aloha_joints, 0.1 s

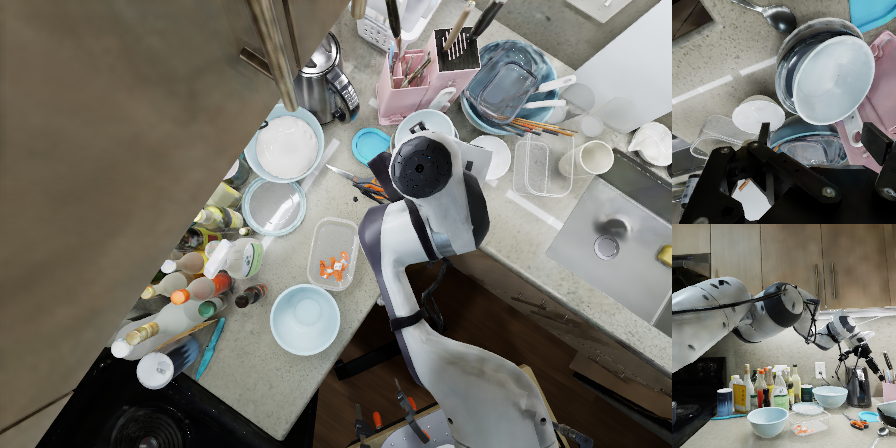R joints -6 52 -15 -52 -15 117 77, 794 -286 230, 12 -47 -88, 99 12 7, 84. Camera 718 3 861, 5 -3 -100, -44 -90 0
[-0.099, 0.906, -0.257, -0.909, -0.260, 2.043, 1.352, 1.00]

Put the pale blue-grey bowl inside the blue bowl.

[-0.103, 0.892, -0.257, -0.991, -0.264, 2.121, 1.370, 0.53]
